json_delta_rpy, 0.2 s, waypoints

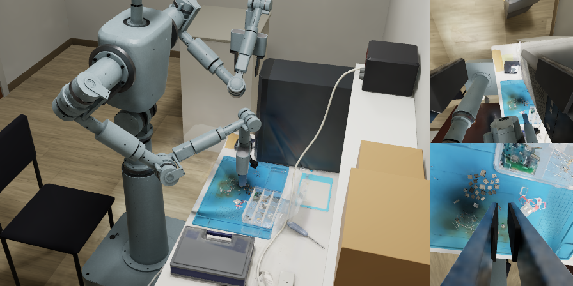R 401 35 59, 1 -1 -100, 22 -98 1, 11. L 267 484 313, -3 -2 -100, 100 -3 -3, 88. Camera 836 -1473 1315, -28 77 -56, 94 34 0

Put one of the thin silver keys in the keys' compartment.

{"right": {"position": {"x": -20.0, "y": 18.4, "z": -25.6}, "rotation": {"roll": 0.0, "pitch": 0.1, "yaw": -1.2}, "grip": 0.11}, "left": {"position": {"x": -0.1, "y": 0.2, "z": -0.2}}}
